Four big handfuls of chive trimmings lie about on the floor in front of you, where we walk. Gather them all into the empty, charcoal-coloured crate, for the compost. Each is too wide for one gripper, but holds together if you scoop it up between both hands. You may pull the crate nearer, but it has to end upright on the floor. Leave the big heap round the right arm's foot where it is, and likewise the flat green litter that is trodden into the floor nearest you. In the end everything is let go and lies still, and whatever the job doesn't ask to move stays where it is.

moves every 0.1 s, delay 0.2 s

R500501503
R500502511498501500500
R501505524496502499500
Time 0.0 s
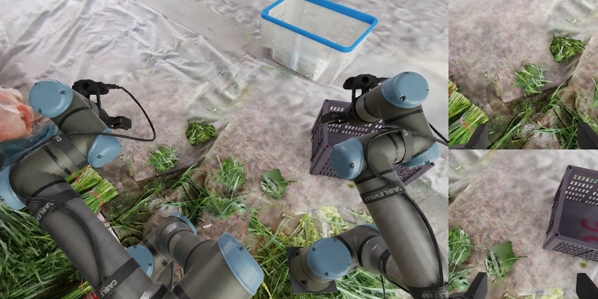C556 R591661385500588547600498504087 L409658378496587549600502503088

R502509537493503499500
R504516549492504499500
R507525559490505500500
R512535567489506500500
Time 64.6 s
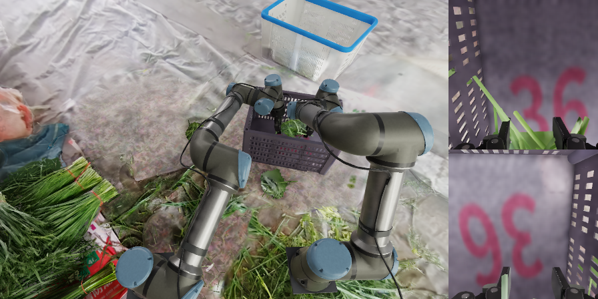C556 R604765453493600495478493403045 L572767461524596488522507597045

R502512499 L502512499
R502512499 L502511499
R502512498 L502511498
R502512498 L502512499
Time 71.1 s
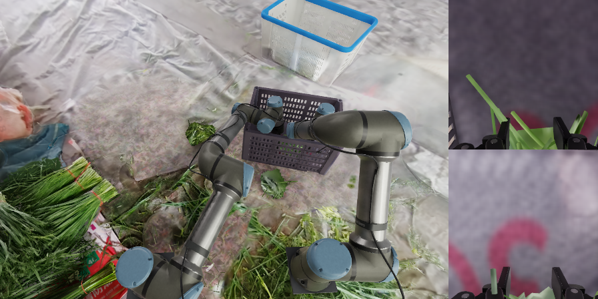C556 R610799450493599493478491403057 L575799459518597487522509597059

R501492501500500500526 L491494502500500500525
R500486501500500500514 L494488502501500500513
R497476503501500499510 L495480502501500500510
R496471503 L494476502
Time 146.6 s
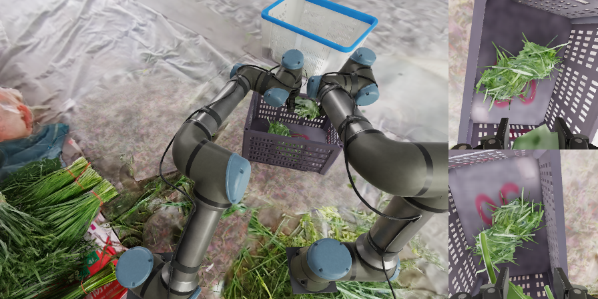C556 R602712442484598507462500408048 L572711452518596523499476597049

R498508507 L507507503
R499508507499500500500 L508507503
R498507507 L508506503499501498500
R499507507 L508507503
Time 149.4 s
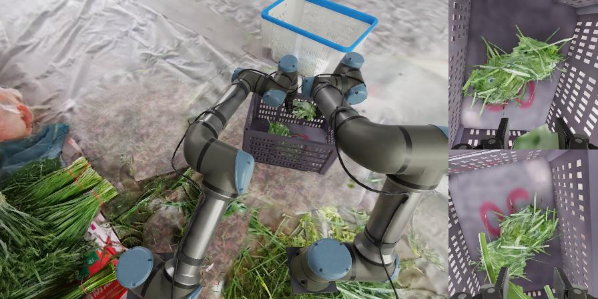C556 R606726452487599501460496409048 L576726462521596519500481598049

R497503503 L506501499
R497502503 L506501498
R497503503 L506501498
R497502503 L505500498
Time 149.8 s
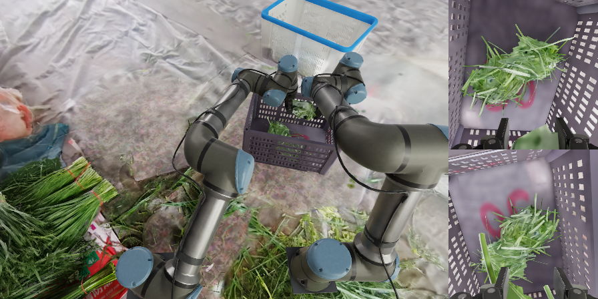C556 R606727452487599501460496409048 L576727463521596518500482598049

R497501503 L505500498
R497500502 L505499497
R497500502 L506499497
R497500501 L506499497
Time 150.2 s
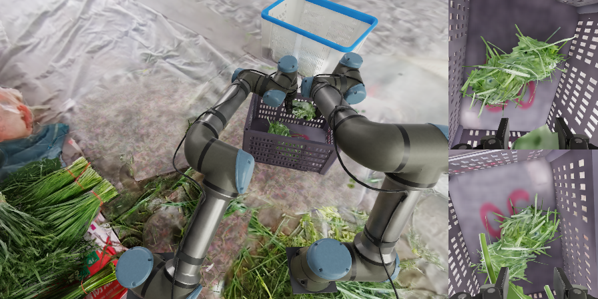C556 R606728453487599501460496409048 L576728463521596518500481598049

R497500501 L506498497
R497500501 L505499496
R497500501 L505499496
R497500501 L505499496
R497500501 L506496497
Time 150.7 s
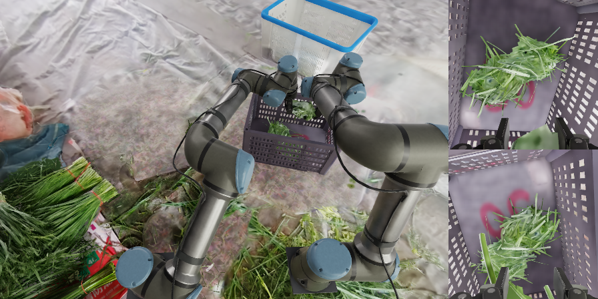C556 R606728453487599501460496409048 L576728463521596518500482598049

R497500501 L506496497
R497503503 L506500498
R498507504499500500500 L507506499499501499500
R499510505 L507509501
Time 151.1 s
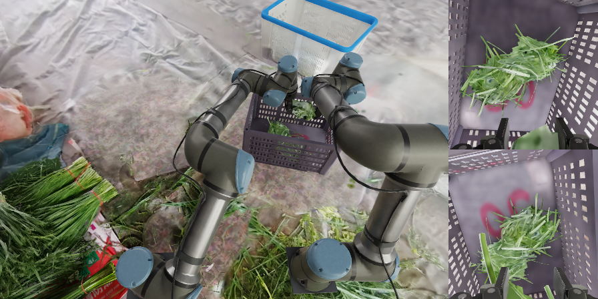C556 R606728453487599501460496409048 L576728463521596518500482598049

R499510505 L508509501498501499500
R498509505 L507508500
R499509505499500500500 L507508500
R498509505 L507509500499501498500
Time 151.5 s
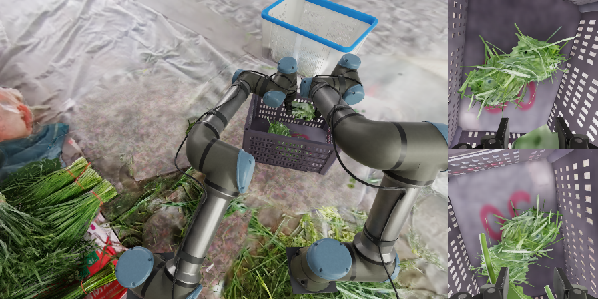C556 R607731454488599500459495409048 L577732465521596516500483599049

R499510505 L507509501
R499510505499500500500 L507509501
R499509505 L507508501499501499500
R499509505 L507508500
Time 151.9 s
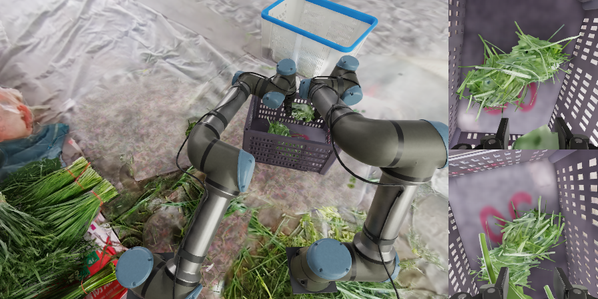C556 R607735455488599499459494409048 L577735466522596516500484599049

R498509504500500500500 L507508499
R499510504499499500500 L507509499499501499500
R499510503 L507509499
R499511503499499500500 L507509499499501498500
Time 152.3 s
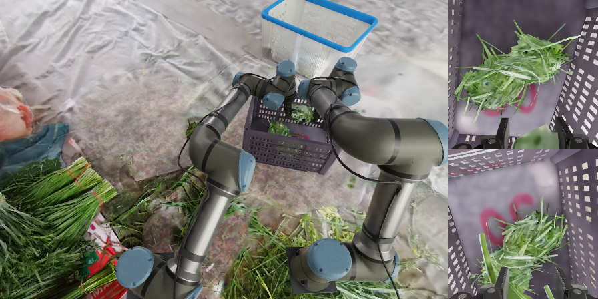C556 R608738456489599498459494409048 L578739467522596515501485599049

R498510503 L507509498
R499511503499500499500 L507510498499501498500
R499511503 L507510498
R499511503 L507510499498501499500
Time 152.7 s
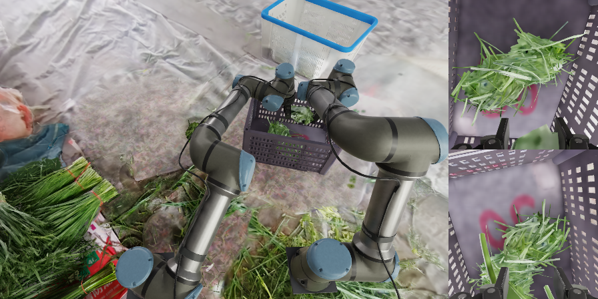C556 R608742457490599497459493409048 L579743468523596514501485599049

R498510504 L507508500
R498510503499500500500 L507508498
R498511502 L506509497
R498510501 L507509497499501499500
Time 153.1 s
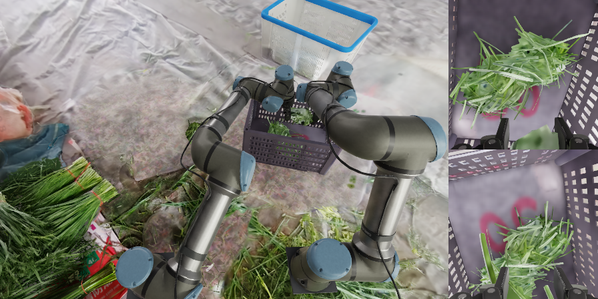C556 R609745458491600496459493409048 L579747468523597512501487599049

R498511501 L507510497
R498511501499499500500 L507510497
R498511501 L507509497499501498500
R499511501498499500500 L507510496
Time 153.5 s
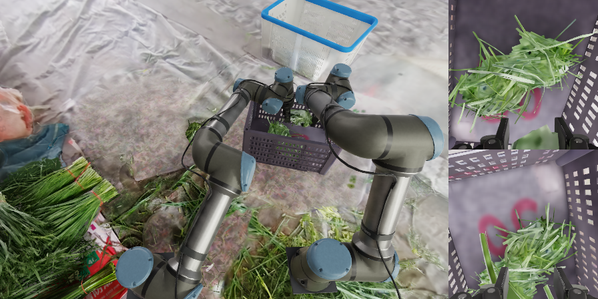C556 R609749458491600495459492409048 L580750469523597512501488599049

R498511501 L507510496
R498511502 L506511497499500499500
R499510502500500499500 L507509497
R499511501 L507509496498500499500
